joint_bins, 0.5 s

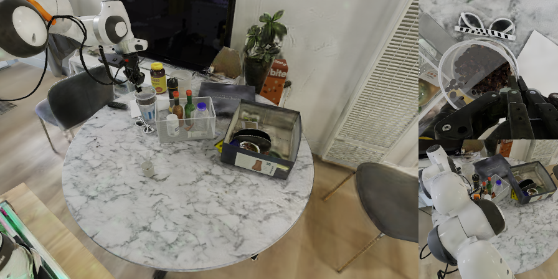R joints 35 53 -13 -66 2 116 28, 680 305 158, -1 -16 -99, 6 99 -16, 4. Camera 131 -473 735, 59 41 -70, 59 -81 3

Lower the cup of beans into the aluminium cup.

128 130 128 131 127 126 128 1
